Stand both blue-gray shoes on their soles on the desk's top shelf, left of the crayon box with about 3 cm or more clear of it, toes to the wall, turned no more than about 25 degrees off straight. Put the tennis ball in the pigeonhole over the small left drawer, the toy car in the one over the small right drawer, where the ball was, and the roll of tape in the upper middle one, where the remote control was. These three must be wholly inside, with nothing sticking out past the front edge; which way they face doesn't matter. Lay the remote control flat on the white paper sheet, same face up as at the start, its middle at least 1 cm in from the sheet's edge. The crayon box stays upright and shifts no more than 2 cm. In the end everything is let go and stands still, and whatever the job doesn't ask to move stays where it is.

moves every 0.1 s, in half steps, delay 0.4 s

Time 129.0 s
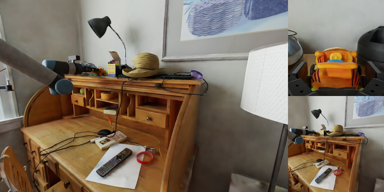C510 R410492477553503585585500447083

hold
R500500500500500500460
R500500500500500500460
R500500500500500500460
R500500500500500500460
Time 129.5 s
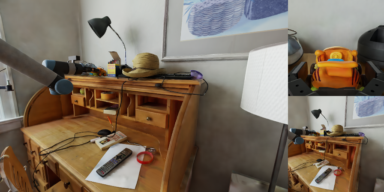C510 R410493477553503585585500447083

R500500500500500500460
R500500500500500500460
R500500500500500500460
hold
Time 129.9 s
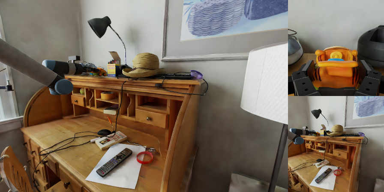C510 R410493477553503585585500447063

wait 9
R504492486
R508472449500496500490
R509448398
R500430355502492500490
R482430337502492500490
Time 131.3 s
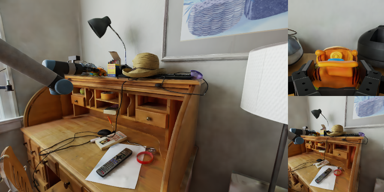C510 R410493476553503585585500447063

R464440339502492500490
R449456359500494498490
R448472391500494498490
R459486433
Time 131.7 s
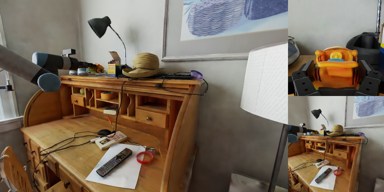C510 R411484458550504587587500450063

R479492471
R493496493
R498496498
R498496498
